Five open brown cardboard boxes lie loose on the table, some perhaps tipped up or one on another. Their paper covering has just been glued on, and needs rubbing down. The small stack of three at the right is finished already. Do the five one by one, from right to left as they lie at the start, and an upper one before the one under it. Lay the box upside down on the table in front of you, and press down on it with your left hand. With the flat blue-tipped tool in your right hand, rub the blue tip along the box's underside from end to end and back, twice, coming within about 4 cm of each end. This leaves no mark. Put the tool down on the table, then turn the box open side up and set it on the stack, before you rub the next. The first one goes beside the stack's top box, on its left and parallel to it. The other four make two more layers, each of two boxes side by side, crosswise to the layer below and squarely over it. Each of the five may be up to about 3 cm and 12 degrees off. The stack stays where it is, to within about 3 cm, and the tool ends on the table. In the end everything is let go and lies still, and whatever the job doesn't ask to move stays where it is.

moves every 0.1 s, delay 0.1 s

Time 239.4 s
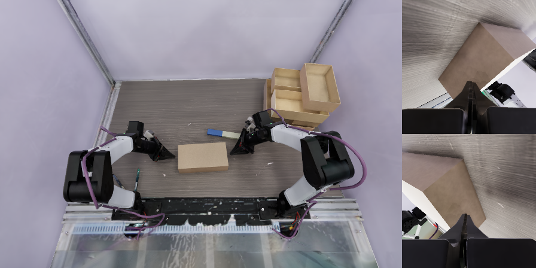C560 R530704347433574512570567476000 L464703343568572515554438557000

R492460547566461507508 L498468509509504501500
R492465548568461506517 L503473514513508500500
R493471546568460505507 L508478518515510500500
R494479543567461504518 L513485518516513501500
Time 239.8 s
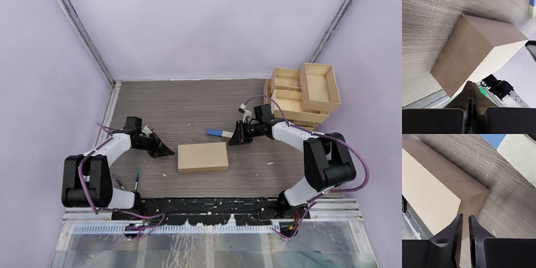C560 R528698356424561523565566537014 L465697345568571517555435552000

R495486541565462504512 L516490517516514502500
R495495540561464504519 L518494518516516502500
R495499539559466504512 L518494519517516501500
R495502534549472504519 L517493521517516501500
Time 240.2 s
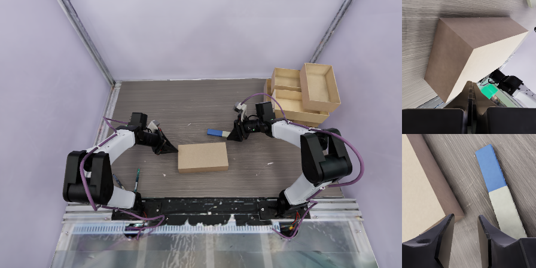C560 R528699365415548523542535584035 L470696347570570514561431539000

R496504530541478504511 L516492520516514500500
R497503521527486504518 L512492517513511500500
R498502515517492503511 L509493514511508500500
R499496511511496503508 L505493512509505500500
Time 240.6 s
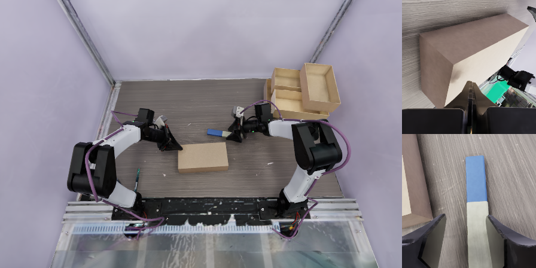C560 R528704371411541519524508597056 L474696350572568511564428526000

R499492509508497503500 L503492511508504500500
R499491508506498503500 L502492511507503500500
R499492507505499503500 L502492511507502500500
R499492507505499503500 L501492510507502500500
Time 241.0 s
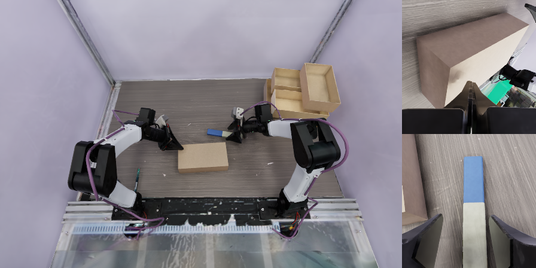C560 R528705372410540519522504597060 L475696350572568511565427523000

R499492507505499503500 L501492510506502500500
R499494505504499502500 L501493509506502500500
R500495504 L501495506504501500500
R500497503
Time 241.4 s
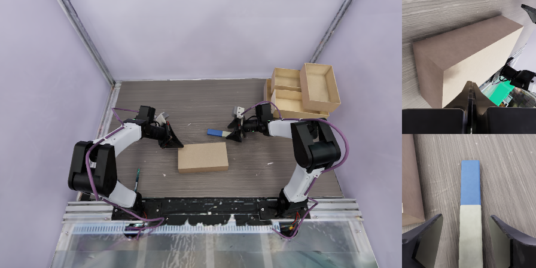C560 R527704373409538519522502598060 L475694352573567513565426519000

R500498502
hold
hold
hold
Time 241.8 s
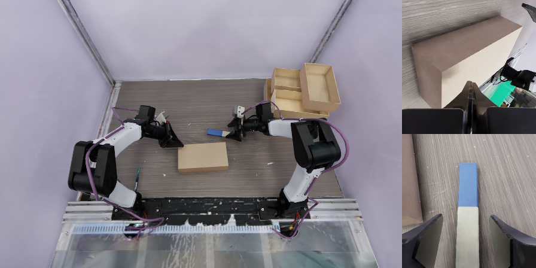C560 R527703374409537520521500598060 L476694353573567513565426518000

R499506502501500500500 L500502499
R497511504503500500500 L500503499501500500500
R496521505502499500500 L501506496
R495529503 L501509492
R498529501 L501511489
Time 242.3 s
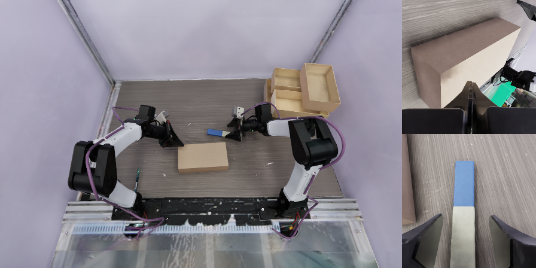C560 R527706375409537520521499598060 L476694353573567515565425516000

R499525498500500500500 L500510488497500501500
R499516496500500500495 L499506491
R500515495499500499495 L499503494
R501515492496501498500 L498503495
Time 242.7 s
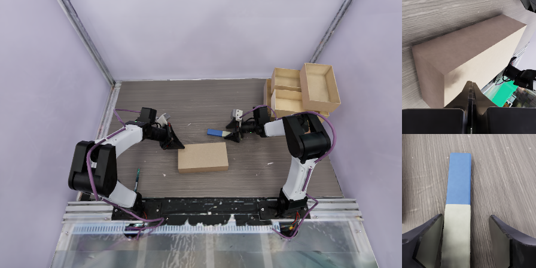C560 R526711377408534520520497598058 L476696351573567513565426516000

R502515491495501497500 L498503495
R503515491494502496500 L498503495
R503515490494502496500 L498503494
R504515488493502496460 L498503495
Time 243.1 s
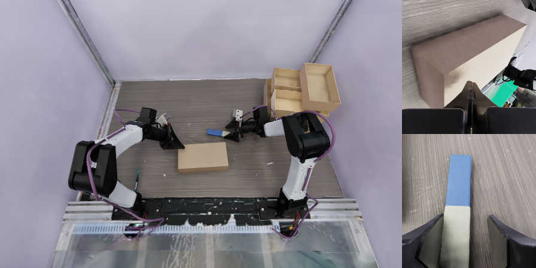C560 R526711377408533519519496598056 L476696351573567513565426516000

R505514486491502495460 L498502496
R507502486493502493460
R509491486495502490471
R513476477504500483471
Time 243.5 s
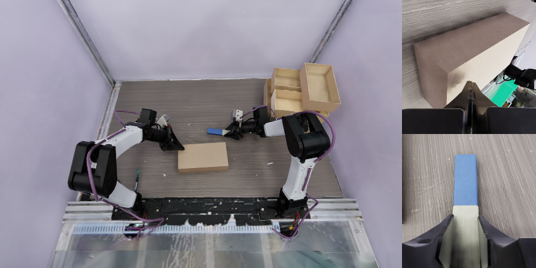C560 R526711376408534518519498598030 L476697350573567513565426517000

R516462471513497478471
R518450463528492472490
R520448455538488467490
R523458449543487463490
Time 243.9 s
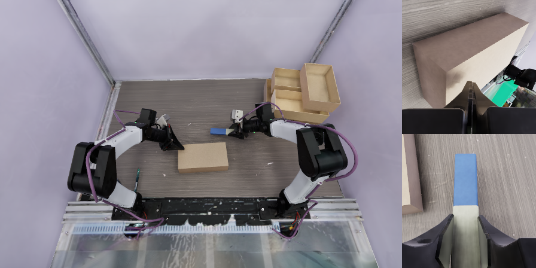C560 R529701371414545521516485598030 L476696350573567513565426516000

R526467449545487460490
R527473453546489461490
R527475458546491461490
R525481460546493464490
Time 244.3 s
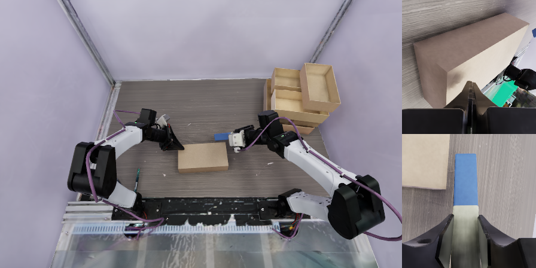C560 R532682354427559536486436575030 L476696350573567513565426517000

R524486462545494465490
R521498468538496472490
R518504476531497478490
R514510489519501486490
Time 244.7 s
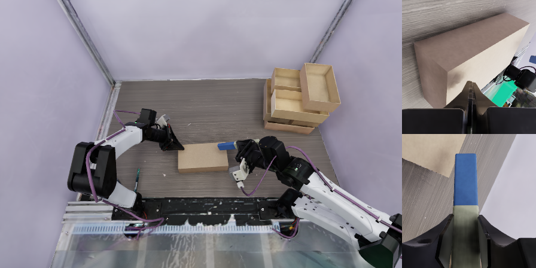C560 R533676338436557551457418538030 L476696350573567513565426517000

R509513495510502492490
R508508502506504496490
R507503504505504498490
R505498505505504500490
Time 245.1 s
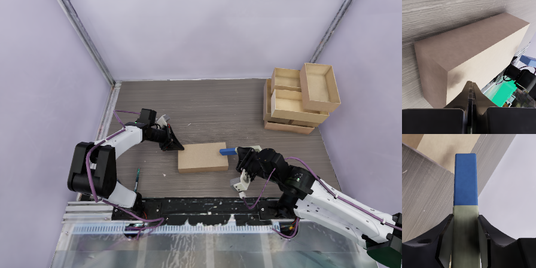C560 R534680334439558554449419530030 L476697350573567513565426517000

R504497504504503501490
R503497504504503501490
R503497503504503501490
R502497503503503501490
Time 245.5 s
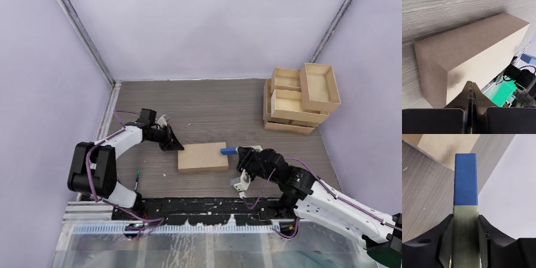C560 R535680335440558555448419529030 L476697350573567513565426517000

R501496503502502501490
R500496503
R500497502
R500498501
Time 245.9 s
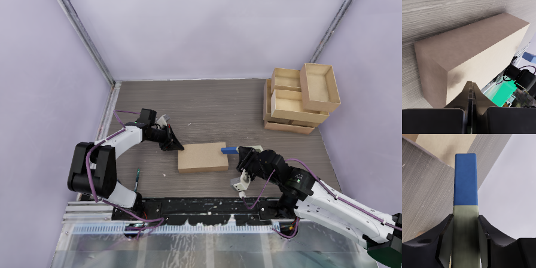C560 R535679335441557558449419528030 L476697350573567513565426517000

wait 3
R497502496498495502490 L501504501501500500500
R494505491497491503490 L501508502502499500500
R495506494499493504490 L501511502
R495507497500496504490 L501511504
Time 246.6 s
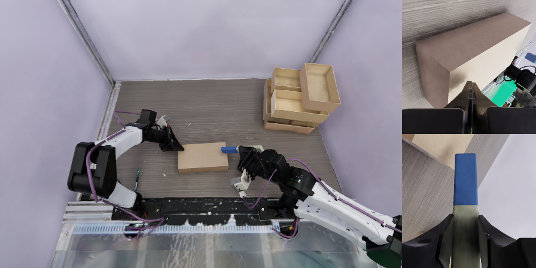C560 R535679335439556557450418527030 L476698349573568513565426518000

R495511499500497502490 L501510505
R495512499 L501511506
R497513498501496501490 L501511504
R498515496501494501490 L500513503
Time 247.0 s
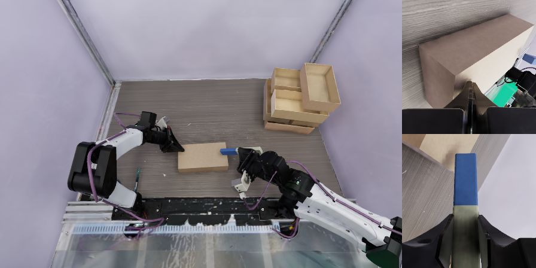C560 R535682335438554556451417527030 L476699350573567514565426517000

R503512498501496501490 L499512502499500501500
R506508500501498501490 L499510501
R496500505501504502490 L498510500498500503500
R484493509501508504490 L498511500498500503500
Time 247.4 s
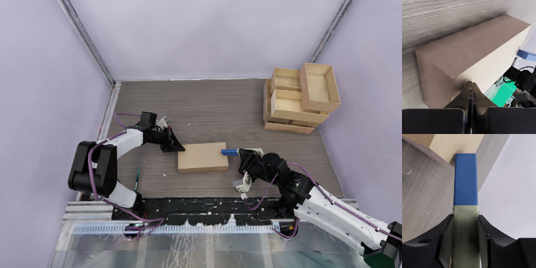C560 R537685336437552557453416525030 L477699350575565514563424516000

R455492506499507502490 L497511500498500503500
R434491504498506501490 L497511500498500503500
R417492500496504497490 L497510500498500503500
R413496498496504495490 L497510500498500503500
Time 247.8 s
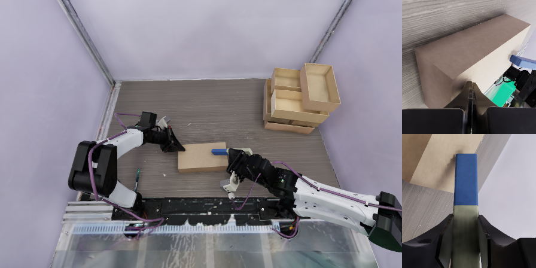C560 R522685336439555557451417526031 L477699350575565514563424516000

R420501496495503492490 L497510500499500504500
R429509492494502489490 L497510500499500504500
R449510492495501489490 L497509500499500504500
R466511493495500490490 L497509500499500504500
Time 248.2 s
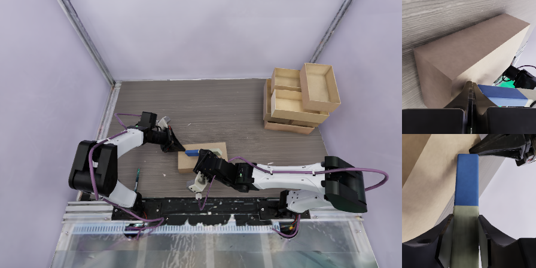C560 R493684336442560555446421529031 L477699350575564514562423516000

R486511494496499492490 L496509500499500504500
R494511494497498493490 L497509500499500504500
R503514494497495496490 L497509500499500504500
R512516493498493498490 L497509500499500504500
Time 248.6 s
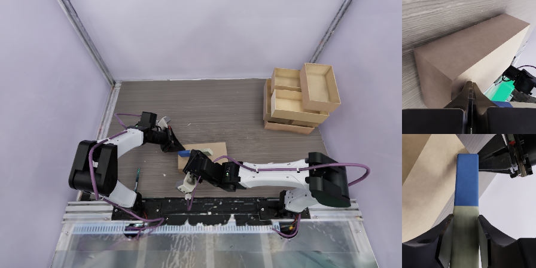C560 R488684336445562556444423530031 L477699350575564514562423516000

R539520492498491499490 L497509500499500504500
R564522490498490499490 L497509500499500504500
R589528488496491495490 L497509500499500504500
R600534487494491491490 L497509500499500504500
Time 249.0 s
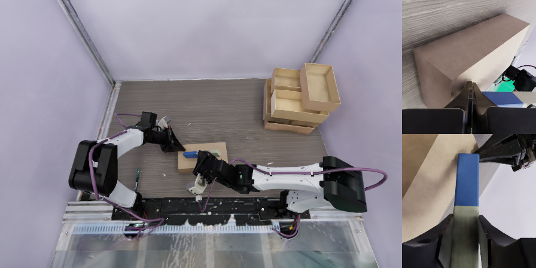C560 R499685335438557553448419526031 L477699350575564514562423516000

R593534487494492491490 L497509500499500504500
R587533487494492492490 L497509500499500504500
R565528488495494493490 L497509500499500504500
R546524490495495494490 L497509500499500504500
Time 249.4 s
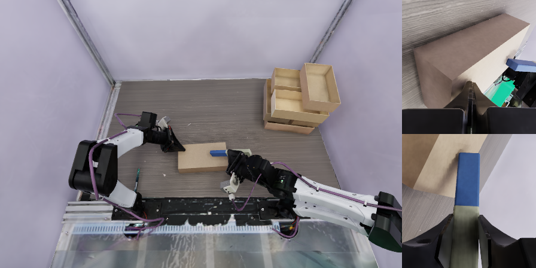C560 R528686336436552557453415525031 L477699350575564514562423516000

R523518491495496495490 L496509500499500504500
R510512495496497497490 L496509500499500504500
R494501500498502500490 L497509500499500504500
R482491506500507503490 L497509500499500504500
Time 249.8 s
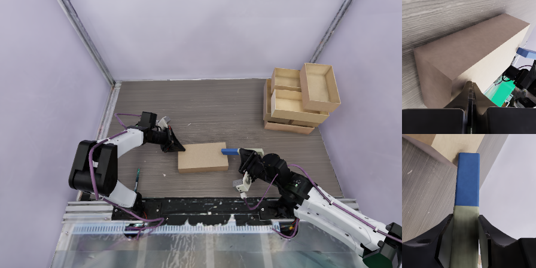C560 R537686336437551558454415525031 L477699350575564514562423516000

R455490504499506501490 L497509500499500504500
R433489503497506500490 L497509500499500504500
R418492501496504497490 L496509500499500504500
R413496498495504495490 L497509500499500504500
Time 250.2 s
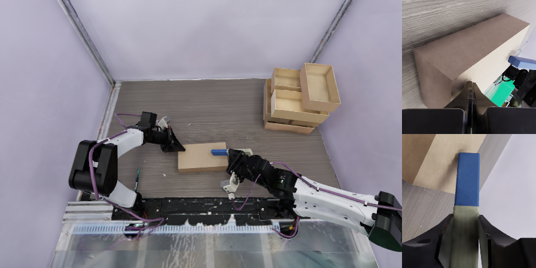C560 R522685336439554557451417526031 L477699350576564514562423516000

R421502496495504492490 L496509500499500504500
R429510491494502488490 L496509500499500504500
R450511492495501489490 L497509500499500504500
R467513493495500489490 L496509500499500504500
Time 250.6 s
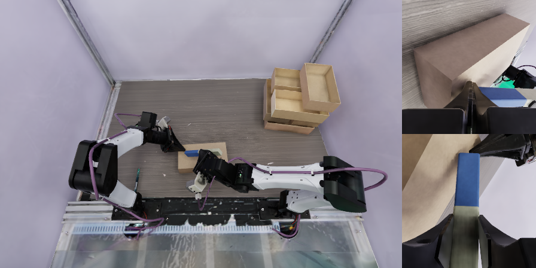C560 R493685336442560555446421529031 L477699350576564514562423516000

R487513494496499491490 L496509500499500504500
R495513493497497492490 L496509500499500504500
R508515492497495494490 L497509500499500504500
R518516492498493496490 L497509500499500504500
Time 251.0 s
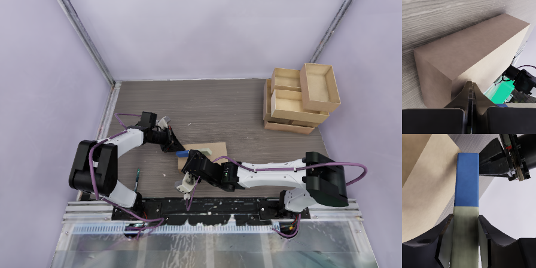C560 R486684336443561555445422530031 L477699350576564514562423516000

R545519491498492497490 L496509500499500504500
R570522490498491496490 L496509500499500504500
R593528489496492493490 L496509500499500504500
R601535488495492490490 L496509500499500504500
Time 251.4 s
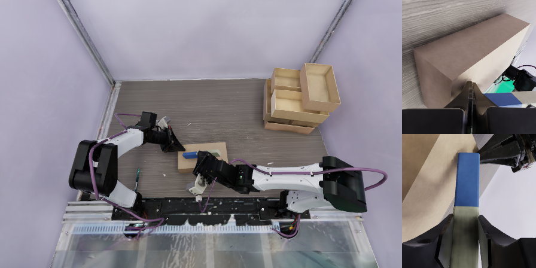C560 R498685334437557553448419526031 L477699350576564514562423516000

R594534488495492491490 L496509500499500504500
R587533487494492492490 L496509500499500504500
R566529489495494493490 L496509500499500504500
R546525489495495494490 L496509500499500504500
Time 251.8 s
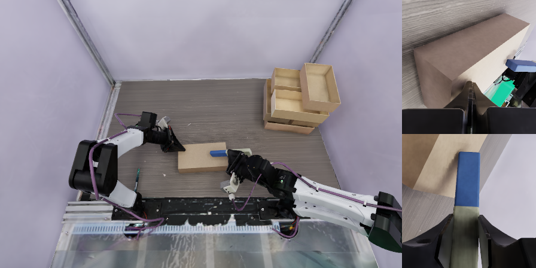C560 R528686336436552557453415525031 L477699350576564514562423516000

R523521489494495494490 L496509500499500504500
R509517489494495495490 L496509500499500504500
R505511490494496495490 L496509499499500504500
R505505492493498494490 L496509499498500504500
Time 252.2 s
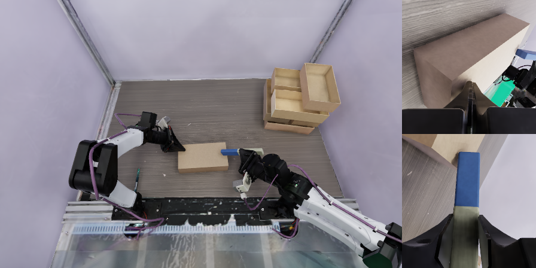C560 R537686336436551558454415524031 L477699350576564513562423516000

R504496492493498495490 L496507498498500504500
R503488492494498495490 L496504497497500504500
R501478494495498496490 L496498497497500505500
R500471495496498497490 L496492497497500505500
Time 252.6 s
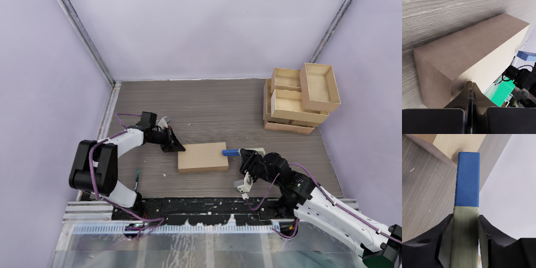C560 R538684335438554557452416526031 L477699350575564513562423517000

R499471497497498498490 L496487498498500504500
R499475497497498499490 L497483500
R500485496497498498490 L499481502503500501500
R499491496497498498490 L500479505505501500500
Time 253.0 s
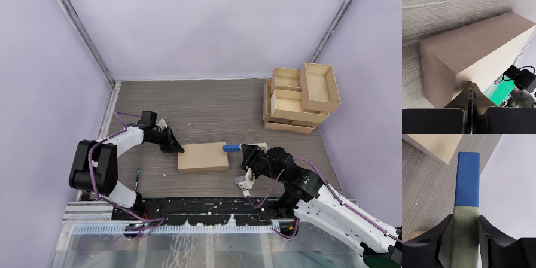C560 R537674335437553557452416526031 L476699348572569510566428522000

R499496496497498499490 L501479507507501499500
R499498496498498499490 L502479508508501498500
R499498497498498499490 L503480509508501498500
R498498496498498499490 L503480509508501497500
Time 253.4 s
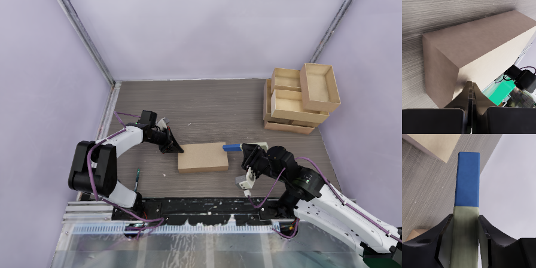C560 R538673335437554557452416526031 L475699348571570509567429523000

R499498497 L503481509508501497500
R498498497498498499490 L503481509508501497500
R499498497 L504482508507501497500
R498498498 L503487506505501498500
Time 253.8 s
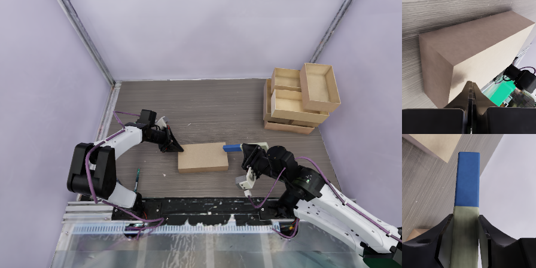C560 R538673335438554556451417527031 L475696349571569512566428521000

R499500498 L502494503502501498500
hold
L502501498
L502501498
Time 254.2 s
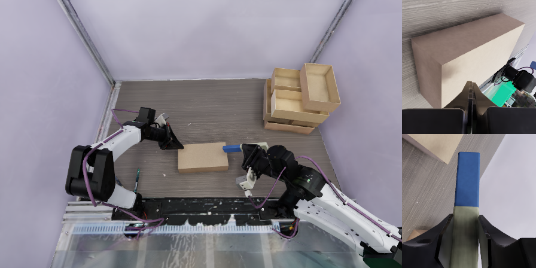C560 R537673334437555555451417527031 L476694350572568515566427518000

L501501499
hold
hold
L500502500
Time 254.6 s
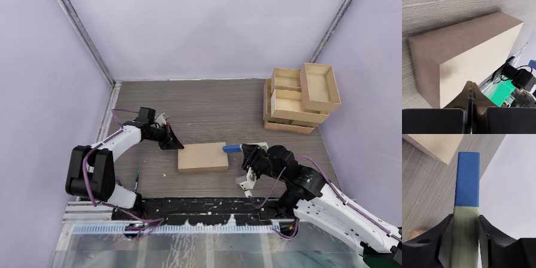C560 R537673334437555555451417527031 L476693350573567514565426517000

L500502500
L500503500
L500503500
R491495502492499507490 L498503497497498501500
R483490503484498515490 L496503495494496501500
R478488514468501522490 L492504491492493502500
R476488524457505527490 L489504488489491502500
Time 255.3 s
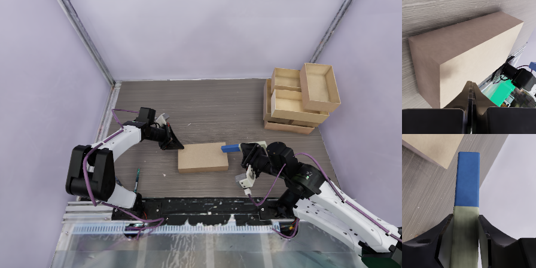C560 R536672336434556550455417534031 L476693350573567514565426518000

R473490537452507532490 L484504485487487502500
R471495542450507535490 L479504482485485503500
R471509543451507537490 L477502481485483503500
R472517544452508537490 L477502481485483503500
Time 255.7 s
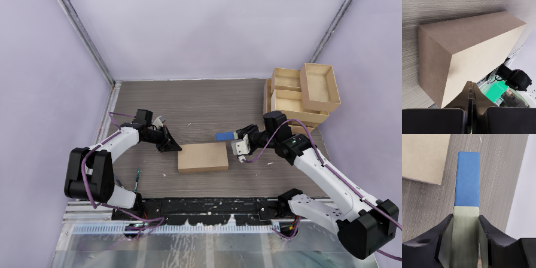C560 R532673351425557534483434573031 L473694348572568514563428529000

R474531542454507536490 L477504481485483504500
R476542542455507534490 L477505481485483504500
R481550534462506529490 L479506482486484504500
R485553526469505523490 L480508484487484504500
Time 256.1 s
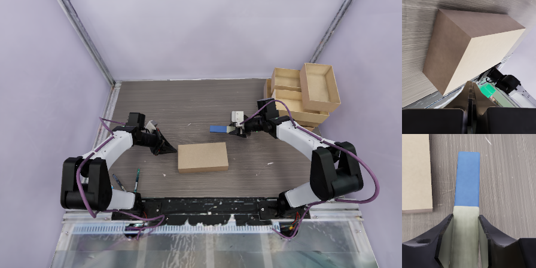C560 R527690367414546520509475596031 L467693345569570516559432544000

R489542512481502516490 L484510489490486503500
R492534502489500511490 L486513495494488503500
R495521498496499507490 L490517497495491503500
R497515495499499504490 L493521498497492503500
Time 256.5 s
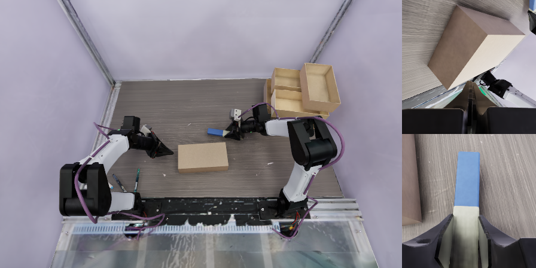C560 R525707373409539516517498599031 L464694343567572519554435553000

R499510491498498502490 L497523499498494502500
R500507488496498502490 L498526499498495502500
R501505486494498502514 L499525499498496502500
R501505484493498501500 L500524499498498502500
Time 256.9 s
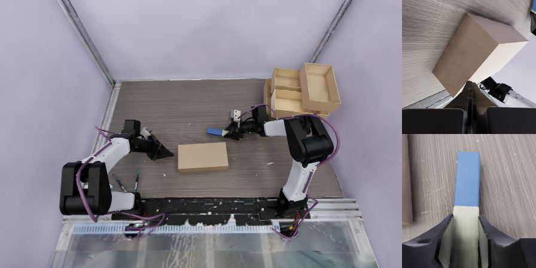C560 R525709374409538517517496598031 L464698343567571520553435555000

R504498482490499501522 L501523497498498502500
R507491479487500501510 L501523497498498502500
R515482475476509500506 L501522494497498502500
R521471473468517498500 L500520494496497503500
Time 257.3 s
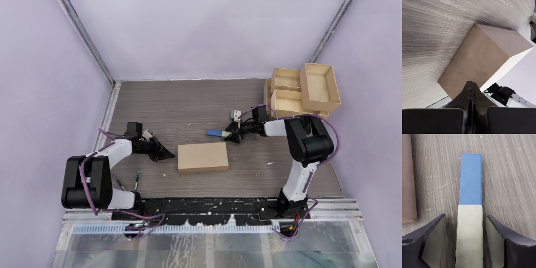C560 R526710372409539516518502598052 L464703344567571520553435554000

R527470467456527497500 L499516494496497503500
R531479460446535496500 L499514494496497503500
R531493455438540495492 L498512494496497503500
R530504451433543495492 L497512494496497503500
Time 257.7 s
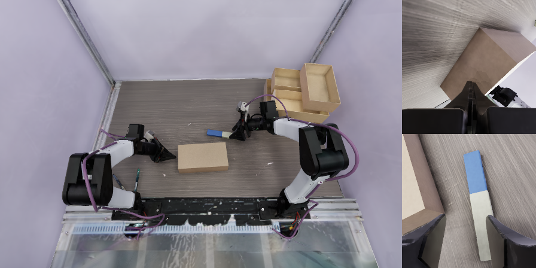C560 R533698368414545524539530587051 L465705344567571520553434554000

R522510448431544495485 L497511493495497503500
R515512449432545495490 L497511493495497503500
R506513453435544496484 L497511493495497503500
R499513457438543497490 L497510493495497503500
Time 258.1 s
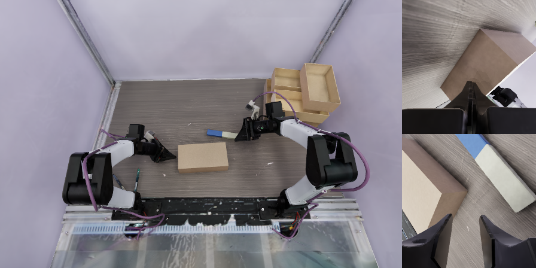C560 R538698359425560526565565538035 L465706344567571520553435554000

R492517460443540498484 L497509494496497502500
R486520460446537498490 L498506496497498502500
R484525465457529497485 L499503498
R484529470466522497491
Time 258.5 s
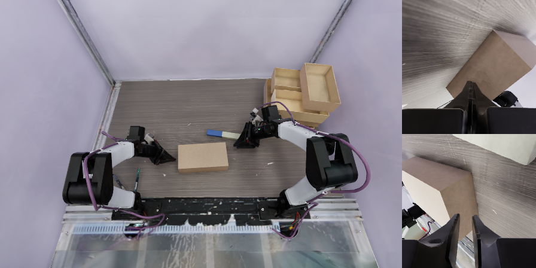C560 R535701352432571519568571480016 L464708342565573519553438558000

R488529475476513497486
R493528479484506497492
R497520484490503497500
R500514487494502497500
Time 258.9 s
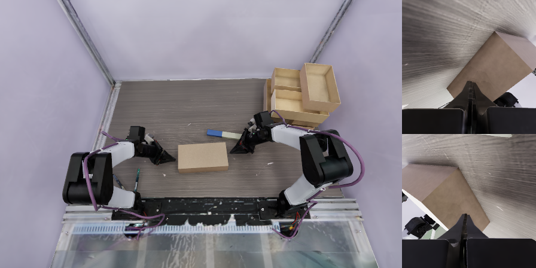C560 R531706348434574512565564458000 L464709342565574519553439558000

R501510487495501497500
R502510486495501497500
R503510485495501497500
R503510485495501498500
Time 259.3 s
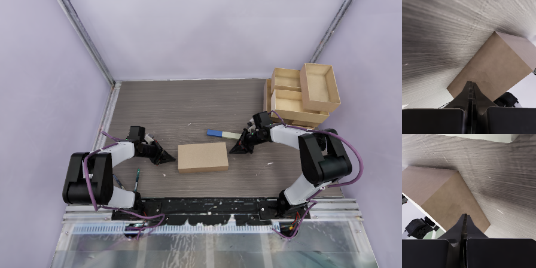C560 R530707348435575512565564458000 L464709342565574519553439558000

R503508487495500498500
R501503493
R500500498
R500500498
